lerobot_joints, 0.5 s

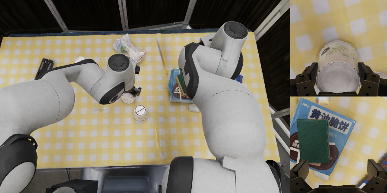R joints 20 16 -28 -119 10 132 -82, 577 -325 170, 0 0 -100, 39 -92 0, 85. L joints 2 24 -27 -125 20 146 -73, 505 11 69, 0 0 -100, -19 -98 0, 57. Camera 209 -91 1012, 29 2 -96, 6 -100 0
{"right_j1.pos": 20.1, "right_j2.pos": 15.9, "right_j3.pos": -28.4, "right_j4.pos": -118.8, "right_j5.pos": 10.3, "right_j6.pos": 132.3, "right_j7.pos": -82.1, "right_grip.pos": 100, "left_j1.pos": 2.3, "left_j2.pos": 24.4, "left_j3.pos": -26.9, "left_j4.pos": -125.2, "left_j5.pos": 19.5, "left_j6.pos": 145.8, "left_j7.pos": -72.6, "left_grip.pos": 67}

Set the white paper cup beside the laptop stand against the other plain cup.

{"right_j1.pos": 20.1, "right_j2.pos": 15.9, "right_j3.pos": -28.4, "right_j4.pos": -118.8, "right_j5.pos": 10.3, "right_j6.pos": 132.3, "right_j7.pos": -82.1, "right_grip.pos": 100, "left_j1.pos": 5.5, "left_j2.pos": 19.6, "left_j3.pos": -30.1, "left_j4.pos": -125.0, "left_j5.pos": 15.3, "left_j6.pos": 140.9, "left_j7.pos": -68.1, "left_grip.pos": 90}
